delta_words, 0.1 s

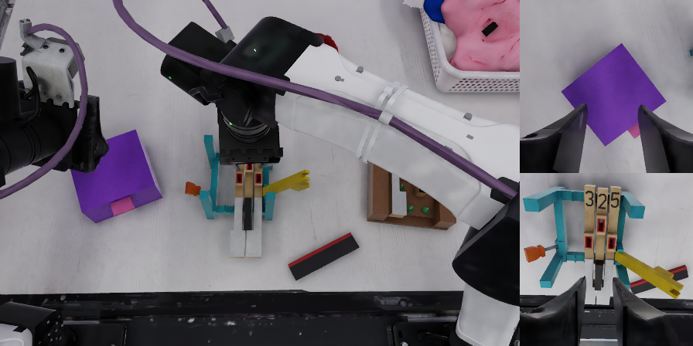R -11 540 258, -2 95 32, 100 1 4, 25. L -251 530 280, 16 72 67, 97 0 -24, 50. Camera 699, 1 92 40, 100 -1 0

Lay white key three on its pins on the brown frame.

R left 17 down 41 tipaway 2 cw 3 open 1 L right 0 tipaway 0 close 1
